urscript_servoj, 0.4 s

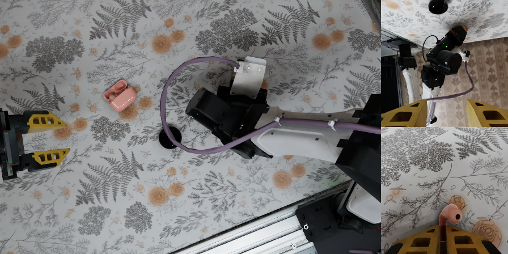R joints 36 103 41 -7 49 60, 325 -212 14, 64 -46 -61, -55 -83 5, 5. L joints -5 102 83 -80 62 -72, 294 148 199, -11 -88 -47, 98 -17 9, 34. Camera 133 -6 762, 18 -8 -98, -36 -93 1
servoj([0.6276, 1.8005, 0.7234, -0.1258, 0.8593, 1.0520]) # right
rq_move(242) # right
servoj([-0.0815, 1.7786, 1.4451, -1.3994, 1.0754, -1.2642]) # left
rq_move(163) # left

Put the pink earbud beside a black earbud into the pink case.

servoj([0.8071, 1.7679, 0.6895, -0.1117, 1.1759, 0.8076]) # right
rq_move(255) # right
servoj([-0.1402, 1.8295, 1.4545, -1.4240, 1.0720, -1.2856]) # left
